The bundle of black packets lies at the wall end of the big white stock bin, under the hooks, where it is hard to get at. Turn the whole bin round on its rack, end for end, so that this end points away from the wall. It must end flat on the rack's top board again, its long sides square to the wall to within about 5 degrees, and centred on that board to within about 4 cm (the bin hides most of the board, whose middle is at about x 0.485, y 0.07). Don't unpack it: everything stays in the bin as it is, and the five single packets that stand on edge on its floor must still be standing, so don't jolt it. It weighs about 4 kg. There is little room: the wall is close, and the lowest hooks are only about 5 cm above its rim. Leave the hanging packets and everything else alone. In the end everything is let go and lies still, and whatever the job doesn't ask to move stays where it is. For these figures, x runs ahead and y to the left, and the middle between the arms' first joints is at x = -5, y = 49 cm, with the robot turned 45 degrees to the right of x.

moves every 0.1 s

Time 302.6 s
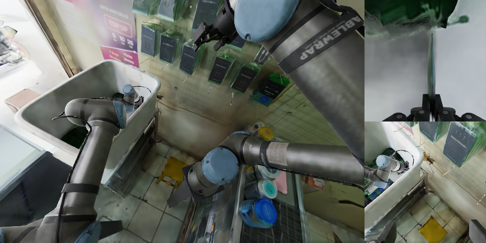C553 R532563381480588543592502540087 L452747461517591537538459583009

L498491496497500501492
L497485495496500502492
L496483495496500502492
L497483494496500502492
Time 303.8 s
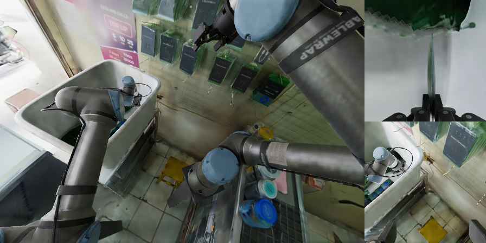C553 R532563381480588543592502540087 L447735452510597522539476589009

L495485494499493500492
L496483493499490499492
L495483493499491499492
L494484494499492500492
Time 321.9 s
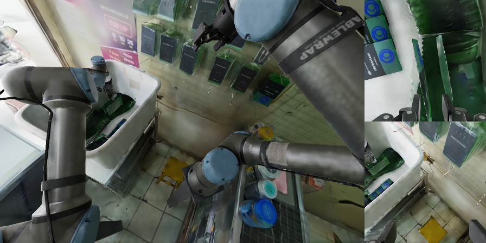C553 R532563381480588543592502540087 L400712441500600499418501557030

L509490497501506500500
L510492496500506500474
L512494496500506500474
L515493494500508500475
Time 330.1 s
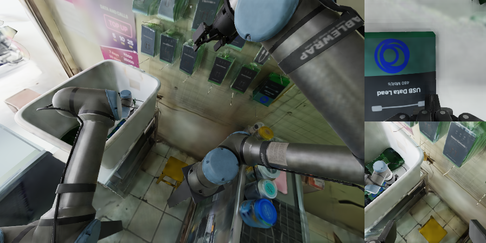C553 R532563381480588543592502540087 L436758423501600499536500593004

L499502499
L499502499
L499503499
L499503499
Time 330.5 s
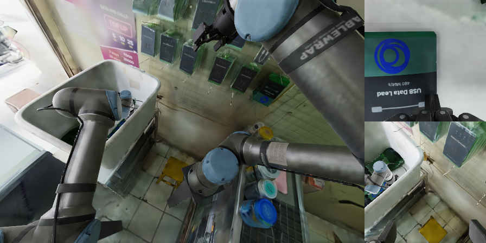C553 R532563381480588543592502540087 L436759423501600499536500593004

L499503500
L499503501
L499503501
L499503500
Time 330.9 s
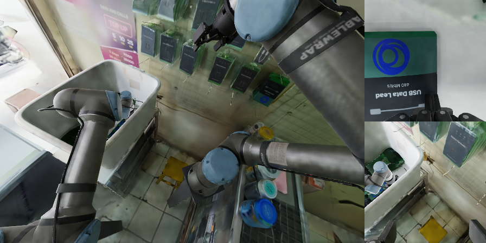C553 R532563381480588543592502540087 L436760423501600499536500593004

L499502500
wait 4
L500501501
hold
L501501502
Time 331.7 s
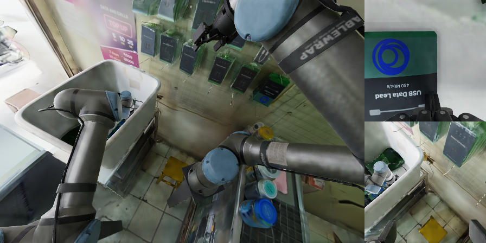C553 R532563381480588543592502540087 L436761424500600500535500593004

L501501501
L502501502
L502500501
L503500502
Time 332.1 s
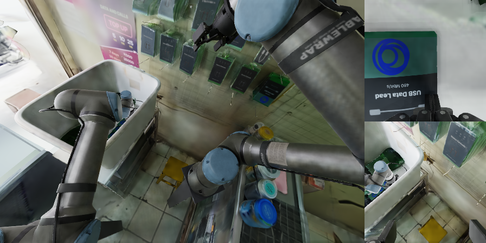C553 R532563381480588543592502540087 L436761425500600500535500594004

L502500501
L503501501
L502501501
L503501502
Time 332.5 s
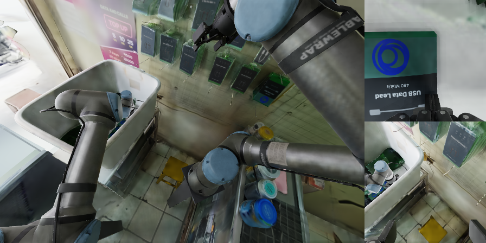C553 R532563381480588543592502540087 L436761425500600500535500594004

L503500502
L503500502
L502500501
L502501500
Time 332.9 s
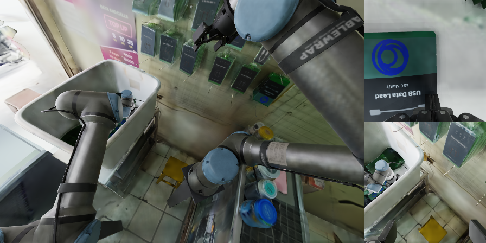C553 R532563381480588543592502540087 L436761426500600500535500594004

L502501499
L502501499
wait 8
L502500501
L502500502
L503500504
L503501505
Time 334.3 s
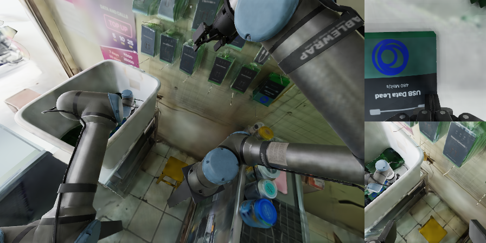C553 R532563381480588543592502540087 L437761427500600500535500594004

L504501506
L504501506
L503501505
L503501505
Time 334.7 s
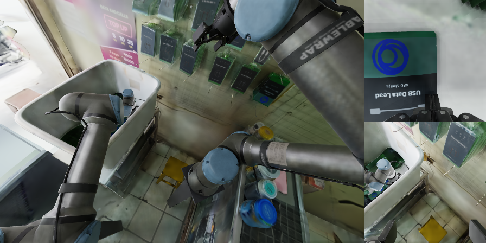C553 R532563381480588543592502540087 L438761429500600500535500594004

L503502504
L503502504
L503502504
L504502505
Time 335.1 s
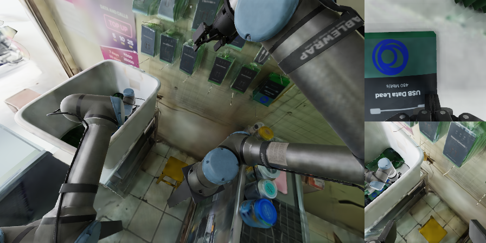C553 R532563381480588543592502540087 L439761431500600500535500594004

L504502506
L505502507500501500496
L505502508500502500514
L506502509
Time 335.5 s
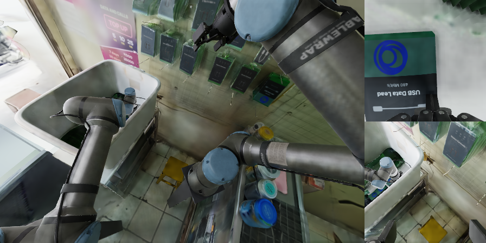C553 R532563381480588543592502540087 L440761435500600500537500593008

L504502505
L504502504499501500489
L504501505500502500486
L505501507500502500487
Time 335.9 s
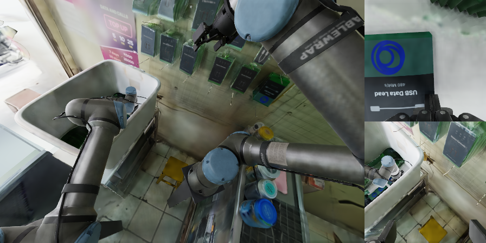C553 R532563381480588543592502540087 L441761437500600500537500593003

L505500505
L506499508500502500500
L504499504
L503500506500502500496
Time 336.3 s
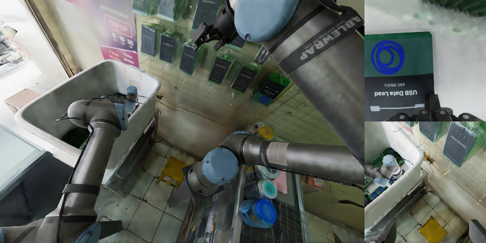C553 R532563381480588543592502540087 L442761439500600500539500592003

L502500504500501500514
L502500504
L502500503
L502500503499501500489
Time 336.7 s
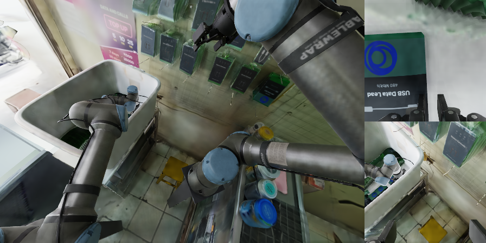C553 R532563381480588543592502540087 L443761441500600500540500592017

L503500503500501500486
L503500503500502500487
L502500503
L501500502
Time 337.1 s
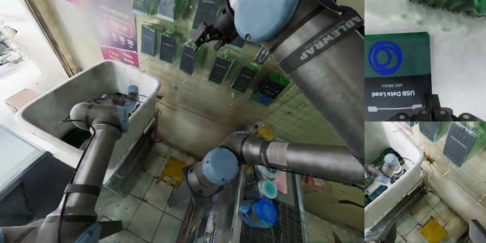C553 R532563381480588543592502540087 L444761442500600500541500591004

L501499502
L502499502
L502499503
L502500503
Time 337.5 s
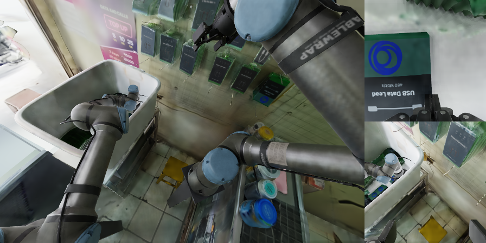C553 R532563381480588543592502540087 L444761443500600500541500591004

L502500503
L502500503
L502499502
L502499503
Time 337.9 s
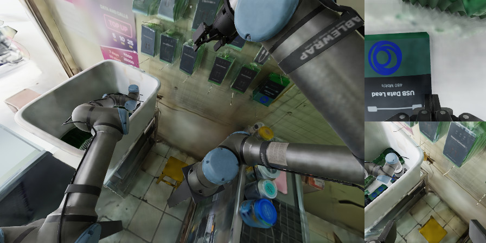C553 R532563381480588543592502540087 L444761443500600500541500591004

L502499502
L502500503
hold
hold
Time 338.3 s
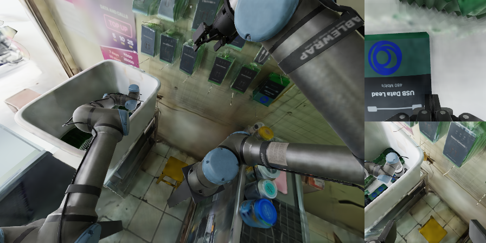C553 R532563381480588543592502540087 L445761444500600500541500591004

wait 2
L501498500
L500496500
L500494500
L500491501
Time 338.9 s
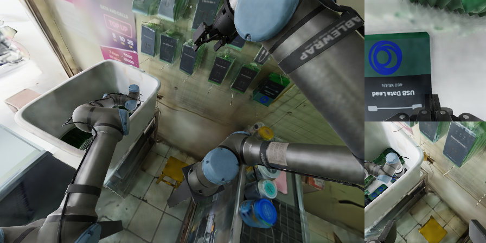C553 R532563381480588543592502540087 L445761443500600499541501591004

L500490503
L500489504
L497491498
L495491492
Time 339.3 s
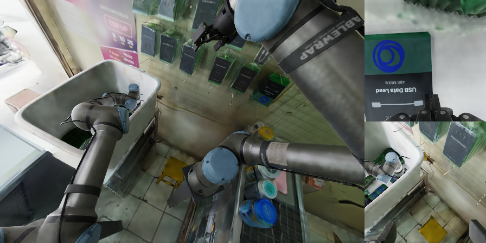C553 R532563381480588543592502540087 L445759442500600499541501591004

L493492489
L492493490
L492494489
L491494489
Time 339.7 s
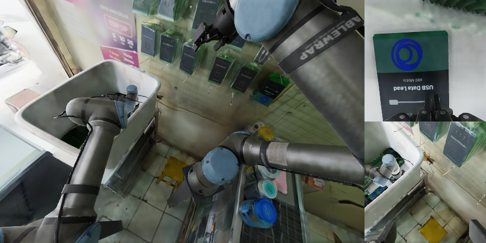C553 R532563381480588543592502540087 L443758437500600499542501591004

L491494489
L491494489
L492494490
L492495490
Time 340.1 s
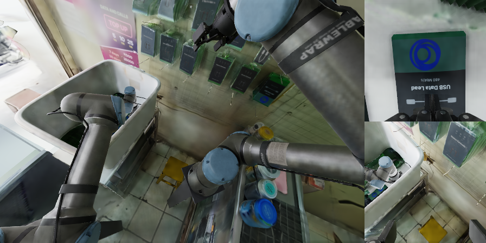C553 R532563381480588543592502540087 L440757432500600499542501591004

L491496490
L491496489
L491496490
L492496491
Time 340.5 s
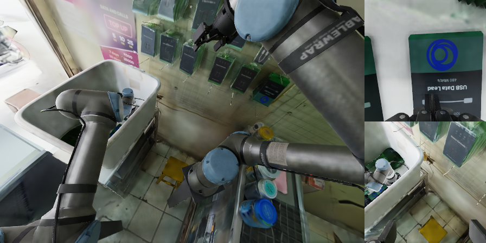C553 R532563381480588543592502540087 L438757427500600499542501591004

L493496492
L494496494
L494496495
L494496496
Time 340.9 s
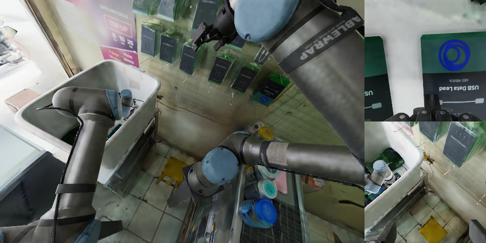C553 R532563381480588543592502540087 L436757423500600499542501591004

L494497495
L495497496
L495497497
L495496498
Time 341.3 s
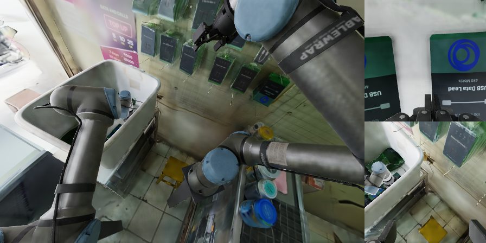C553 R532563381480588543592502540087 L435758421500600499542501591004

L495497499
L496497499
L496497500
L496496499
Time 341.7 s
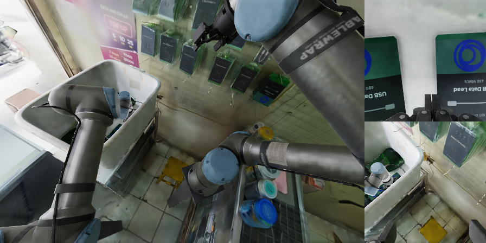C553 R532563381480588543592502540087 L434758419500600499542501591004

L496496500
L497496500
L497497501501499500496
L497497501501499500514
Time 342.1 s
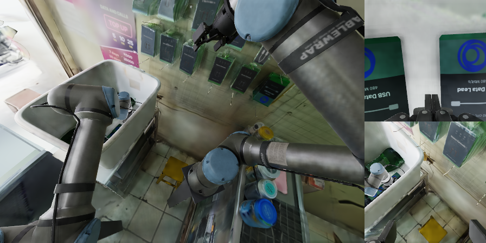C553 R532563381480588543592502540087 L434758418500600499541500591002

L497497501
L497496501
L497496501500500500489
L497497501500500500486
